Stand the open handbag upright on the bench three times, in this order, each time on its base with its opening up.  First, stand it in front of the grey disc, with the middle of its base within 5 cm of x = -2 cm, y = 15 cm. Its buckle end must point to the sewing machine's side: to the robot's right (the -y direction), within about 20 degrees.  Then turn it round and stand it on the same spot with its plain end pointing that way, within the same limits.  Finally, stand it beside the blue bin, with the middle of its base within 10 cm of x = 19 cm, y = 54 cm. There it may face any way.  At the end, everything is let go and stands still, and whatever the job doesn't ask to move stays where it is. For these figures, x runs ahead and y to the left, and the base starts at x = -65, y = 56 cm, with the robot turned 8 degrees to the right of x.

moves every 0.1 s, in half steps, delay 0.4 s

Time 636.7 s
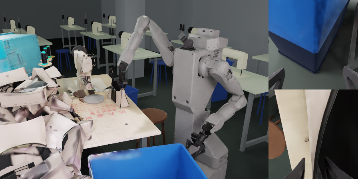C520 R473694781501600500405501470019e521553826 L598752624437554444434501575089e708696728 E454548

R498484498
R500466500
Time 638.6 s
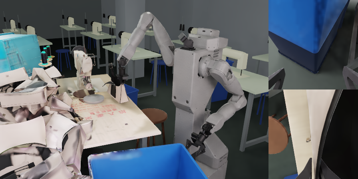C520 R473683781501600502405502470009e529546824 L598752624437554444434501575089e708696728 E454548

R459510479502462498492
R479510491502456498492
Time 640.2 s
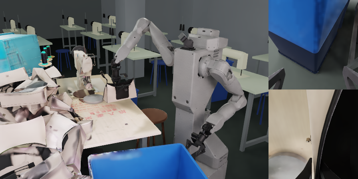C520 R460683772499600502540502408009e520560832 L598752624437554444434501575089e708696728 E454548

R503502512506376500492e490432435
R509502513508374497492e489430429
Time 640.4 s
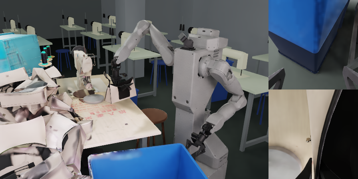C520 R460683771499600500558501419009e521565836 L598752624437554444434501575089e708696728 E454548

R513502517510376495492e489434429
R503504512512388493492e480452433
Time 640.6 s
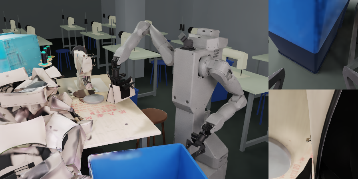C520 R460683770498600497573499431009e521565836 L598752624437554444434501575089e708696727 E454548

R490506503512404493492e470466434
R471514488510426495492e455484433
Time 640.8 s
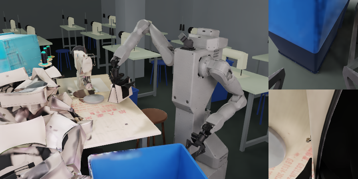C520 R459683769496600495586501449009e520562833 L598752624437554444434501575089e708696727 E454548

R457522481506450498492
R473522490504476498492
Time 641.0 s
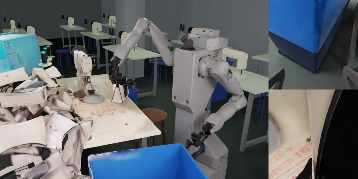C520 R458683769496600495597503475009e519558829 L598752624437554444434501575089e708696728 E454548

R482528493504486498492e468492446
R481528487500488498492e468488438
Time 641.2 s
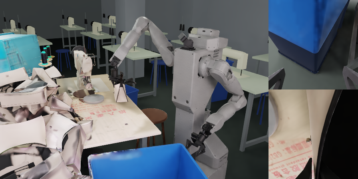C520 R457683768498600497600502504009e517555824 L598752624437554444434501575089e708696727 E454548

R479530487502486498492e466490434
R480528497504490500492
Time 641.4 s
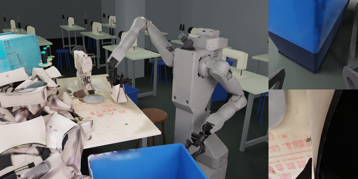C520 R452684766498600498598502520009e513555819 L598752624437554444434501575089e708696728 E454548

R490526501
R494520498e484498467
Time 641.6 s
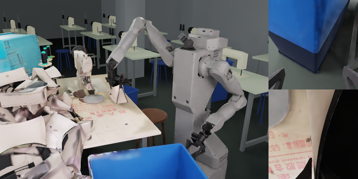C520 R451686764499600498597501523009e510555815 L598752624437554444433501575089e708696728 E454548

R496518496500496500492e485494461
R498516502
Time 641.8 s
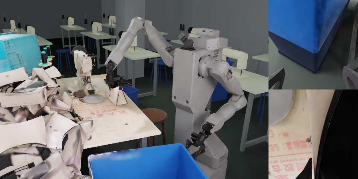C520 R449689763500600499596501527009e507555810 L598752624437554444433501575089e708696728 E454548

R498516502
R498516502
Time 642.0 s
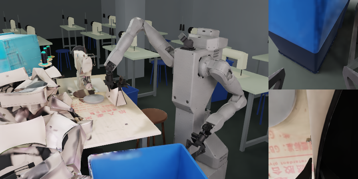C520 R448690763500600499596501528009e505555807 L598752624437554444433501575089e708696728 E454548

R498516500e491500479
R500512502500500500537e495496478
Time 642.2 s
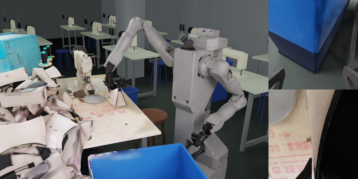C520 R447692762500600498596501529009e504554805 L598752624437554444433501575089e708696728 E454548

R500506504502500498537
R500504506502498500528
